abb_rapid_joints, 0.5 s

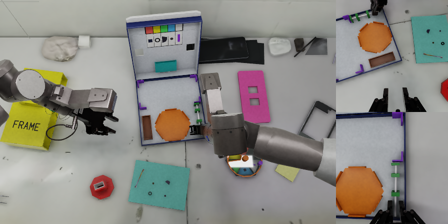R joints 69 43 -96 -109 129 19 -63, 404 -102 26, 33 12 -94, 10 -99 -9, 11. L joints -66 57 80 -94 -27 14 -66, 392 143 91, -10 -58 -81, -98 17 0, 26. Camera 149 -1 863, 34 -1 -94, 0 -100 1
T_ROB_R: MoveAbsJ [68.7,43.3,-96.5,-108.9,129.0,18.6,-62.7], vmax, fine, tool0;
T_ROB_R: g_MoveTo 11.0;
T_ROB_L: MoveAbsJ [-65.8,57.5,80.3,-94.0,-26.8,13.6,-65.6], vmax, fine, tool0;
T_ROB_L: g_MoveTo 26.0;

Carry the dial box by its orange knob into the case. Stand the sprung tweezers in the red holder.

T_ROB_R: MoveAbsJ [70.8,44.2,-95.3,-111.1,132.0,19.4,-64.9], vmax, fine, tool0;
T_ROB_R: g_MoveTo 10.8;
T_ROB_L: MoveAbsJ [-64.5,67.3,80.4,-97.7,-27.4,8.4,-67.3], vmax, fine, tool0;
T_ROB_L: g_MoveTo 34.2;
